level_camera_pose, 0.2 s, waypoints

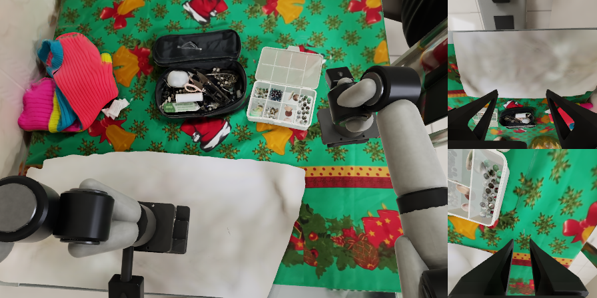R 187 686 253, -2 100 7, 99 1 12, 28. L -152 573 58, -1 100 4, -100 -1 7, 89. Camera 722, -6 95 32, 100 6 0
R547672313498600507599501512028 L462643264499600504400499507089

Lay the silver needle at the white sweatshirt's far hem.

R546672313499600507599500511028
